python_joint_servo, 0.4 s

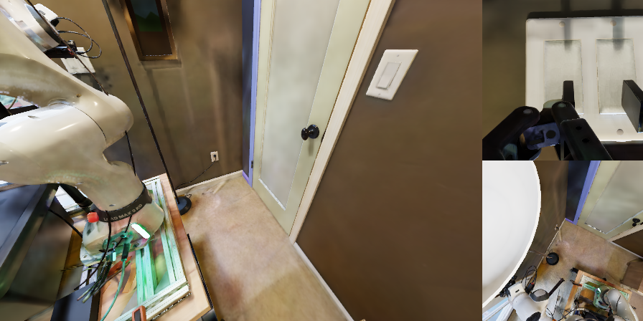R joints -35 -25 127 -99 -2 170 26, 811 112 1198, 84 -11 -53, 14 99 0, 36. Camera -419 -138 1221, 69 -41 -59, -52 -85 -1
arm.servo_j([-0.609, -0.437, 2.216, -1.735, -0.034, 2.975, 0.460])
arm.gripper.move(0.036)

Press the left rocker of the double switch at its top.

arm.servo_j([-0.633, -0.445, 2.239, -1.719, -0.022, 2.971, 0.451])
arm.gripper.move(0.037)
